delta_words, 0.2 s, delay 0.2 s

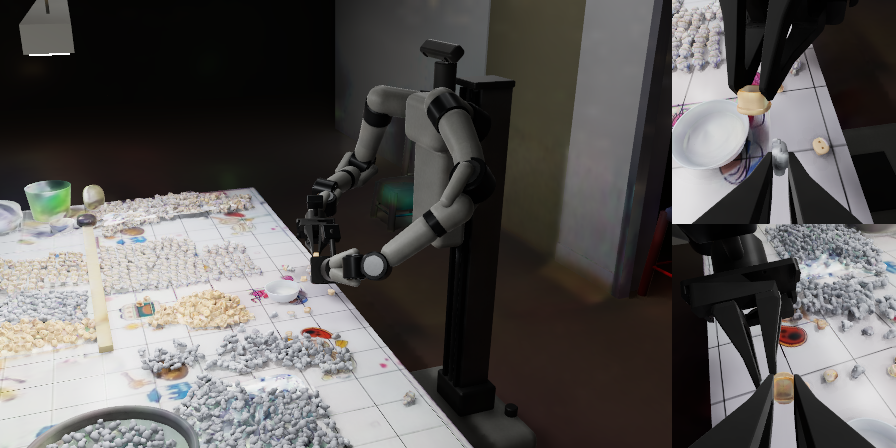R -51 685 1678, 3 35 -94, -100 1 -2, 12. L -33 726 1644, -26 42 87, 97 9 25, 9. Camera 825, 0 34 94, 100 0 0

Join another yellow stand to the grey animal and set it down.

R right 11 down 1 away 4 tipnear 2 ccw 2 close 12 L right 0 tipaway 0 close 9
